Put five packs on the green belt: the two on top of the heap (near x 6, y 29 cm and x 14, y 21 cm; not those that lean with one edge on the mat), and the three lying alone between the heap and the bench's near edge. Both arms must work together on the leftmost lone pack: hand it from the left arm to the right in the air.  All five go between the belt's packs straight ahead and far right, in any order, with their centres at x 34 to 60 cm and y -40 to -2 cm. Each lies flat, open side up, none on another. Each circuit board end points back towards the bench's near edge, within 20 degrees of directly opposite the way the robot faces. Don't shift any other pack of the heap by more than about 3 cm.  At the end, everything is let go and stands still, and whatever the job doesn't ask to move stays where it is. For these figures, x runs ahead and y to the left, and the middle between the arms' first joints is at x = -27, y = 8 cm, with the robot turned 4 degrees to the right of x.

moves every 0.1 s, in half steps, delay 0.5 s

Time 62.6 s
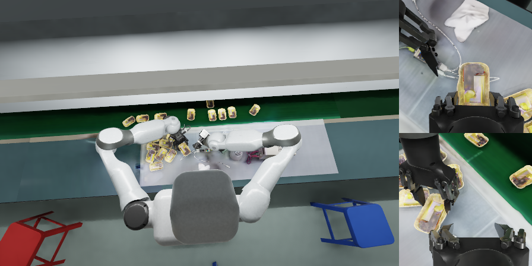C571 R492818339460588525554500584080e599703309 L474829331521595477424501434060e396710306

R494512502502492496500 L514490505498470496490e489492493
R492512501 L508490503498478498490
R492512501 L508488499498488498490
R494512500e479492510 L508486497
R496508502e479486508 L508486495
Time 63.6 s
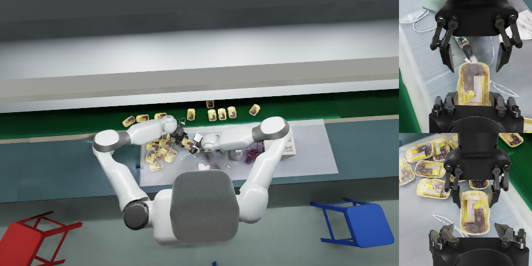C571 R485823334459589518539500592080e587697316 L477827338532594488461501408060e392710304

L502498496
hold
hold
hold
hold
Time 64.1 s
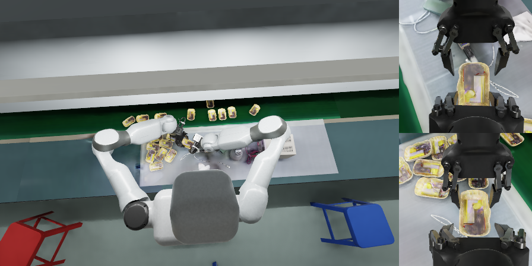C571 R485824334459589518539499592080e585697317 L478826337532594487461501408060e393709304

R500500500500500500460
R500500500500500500460
R500500500500500500471
R500500500500502500483
R500500500500502500483
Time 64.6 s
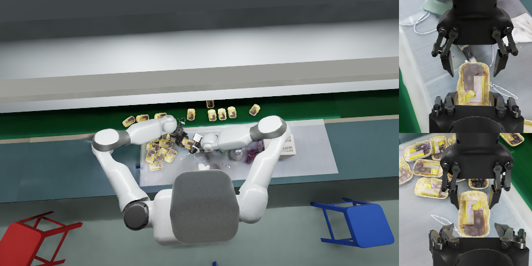C571 R485824334459589518539499592080e585697317 L478826337532594487461501408060e393709304

R500500500500500500483
R502498502
R500498502
hold
hold
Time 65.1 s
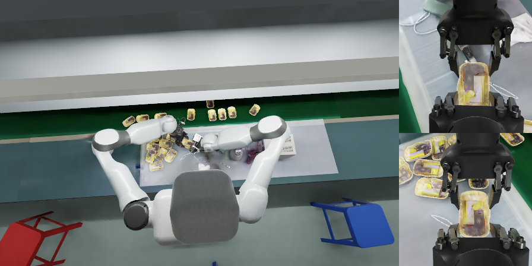C571 R485824334459589518539500592058e585697317 L478826337532594487461501408060e393708304

L502500500500500500524
L502500500500500500523
L500500500500500500519
L500502500500500500505
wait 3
R516498497 L496498502
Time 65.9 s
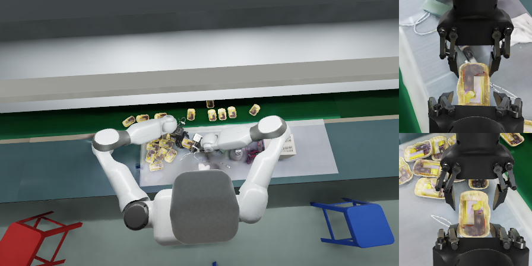C571 R484824334459589518539499592058e585697317 L478826337533594487461501408081e393708304

R530498496 L494494504
R541502519500508500490 L490488505
R541506543502514502490 L487484507
R535510561502522504490 L485482507
R540516573504530500490 L484486501
R541518586506534500490 L478492494
R517514562502528504490 L484486503
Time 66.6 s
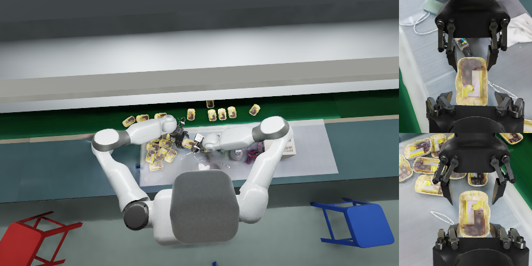C571 R489824335459589518540500592058e588697316 L477825338532594487461501408082e392708304

R517516564502528502490 L484486505
R515514565502528504490 L484486505
R513514563504528504490 L484488505
R513514563504528502490 L482488505
R511516561502528502490 L482488505
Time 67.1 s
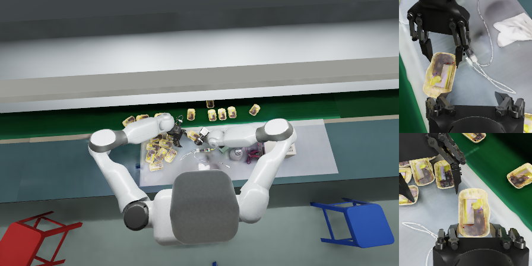C571 R496826351462588529560500580058e591700314 L474821339533594487461501408083e390706302

R509514563504528502490 L481488507
R511516563504526502490 L481488507
R509518559504526502490 L479488506
R511522561504528502490 L481490509
R510526557502528502490 L483492507
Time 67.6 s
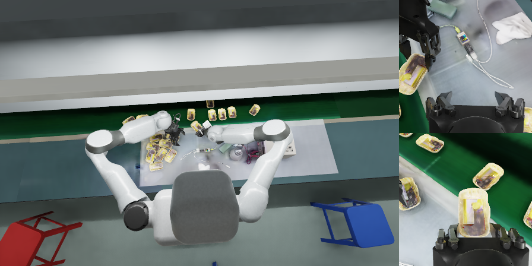C571 R500829368469586540579500561058e590706315 L470818341533594487461501408083e388704301

R508528549504528502490 L483492507
R505526541504526500490 L483492507
R500530524502526500490 L483492507
R498526522504528502490 L483494507
R495526510502522502490 L488498505
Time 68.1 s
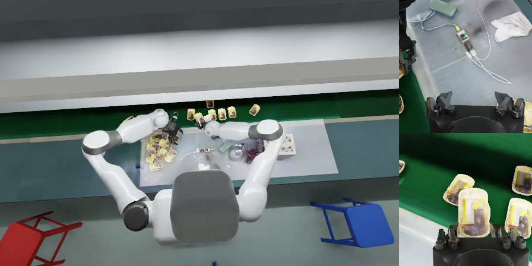C571 R504834384479584550592500539058e585713317 L467815342533593487461501408083e386702299

R496526506502516500490 L492500503
R496522504502508500490 L494500502
R494520498 L494500502
R498516498 L496502502
R498514500
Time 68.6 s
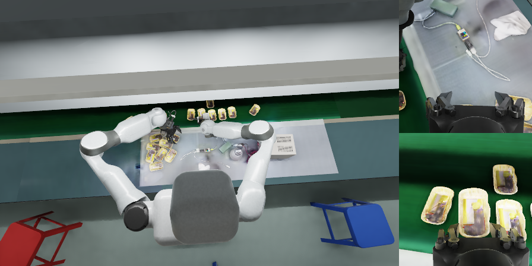C571 R506839392491582557599500515058e578720319 L465813343533593487461501408083e385701298

R498512498
R498514498
R496516498
R498514496
R498508496
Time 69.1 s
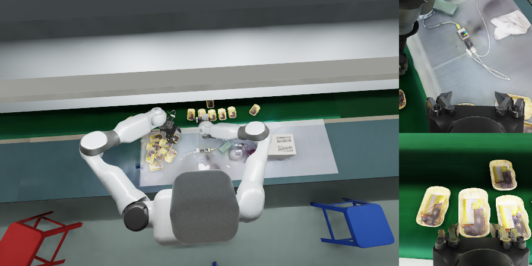C571 R506843393493581558599500512058e575724320 L465813343533594487461501408083e385701298

R498504498
R498504498
R498504498
hold
hold
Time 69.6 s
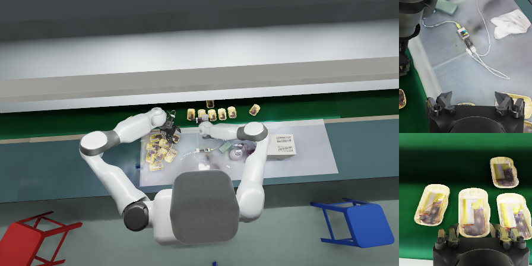C571 R506845393493581558599500512058e574726320 L464813343533594487461501408083e385701298

hold
R500500500500500500516
R500500500500500500516
R500500500500500500513
R500500500500500500505
hold
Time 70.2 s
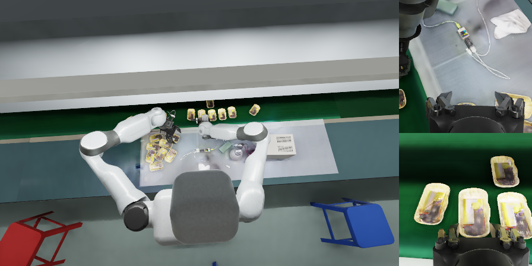C571 R505846393493581558599500512058e574726320 L464813343533594487461501408083e385701298

hold
hold
R500482498
R500466498
R503444492
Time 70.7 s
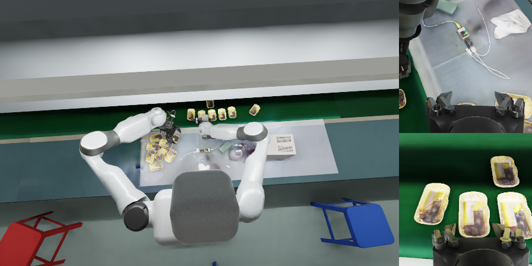C571 R505846393493581558599500512072e575725320 L464813343533594487461501408083e385701298

R507432489
R506426476
R509426469
R507434466
R507440468
R506456476
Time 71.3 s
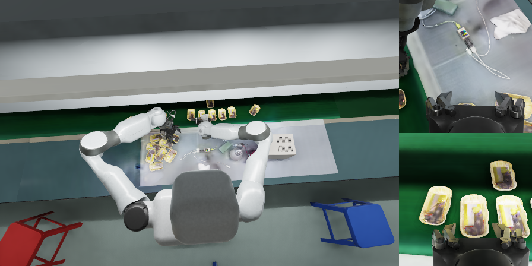C571 R505837390493582557599500512072e578721319 L464813343533594487461501408083e385701298

R505468486
R506484494
R504492500
R504496500
R504496500
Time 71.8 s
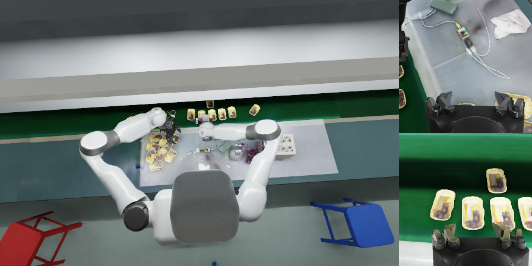C571 R506823382493581557599500513072e584713318 L464813343533594487461501408083e385701298

R502496502
R504496502
hold
hold
hold
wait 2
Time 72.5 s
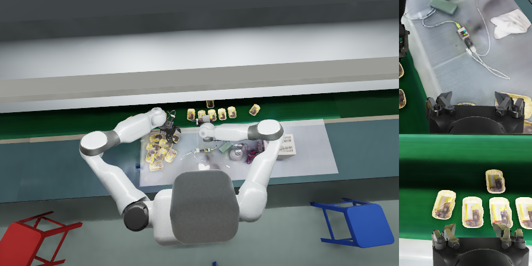C571 R507821381493581558599500512073e586711317 L464813343533594487461501408083e385701298

hold
hold
hold
hold
hold
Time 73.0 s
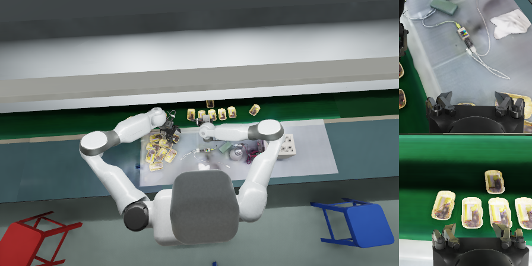C571 R507821381493581558599500512073e586711317 L464813343533594487461501408083e385701298

hold
hold
hold
hold
hold
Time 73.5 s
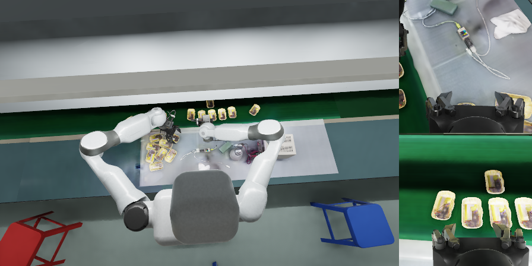C571 R507821381493581558599500512073e586711317 L464813343533594487461501408083e385701298

done
